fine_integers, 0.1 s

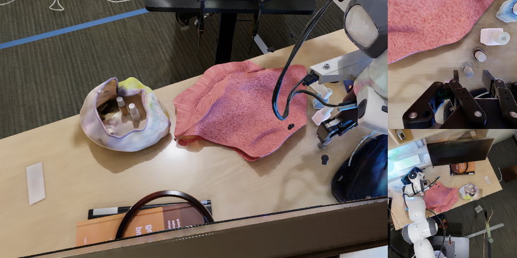R 694 201 63, 0 -1 -100, -41 91 0, 45. Camera 965 -126 607, -45 0 -89, -2 100 1
69443,20096,6315,6526,-30708,74,4548

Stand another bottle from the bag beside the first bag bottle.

68976,20078,12096,6519,-30664,-3,7473
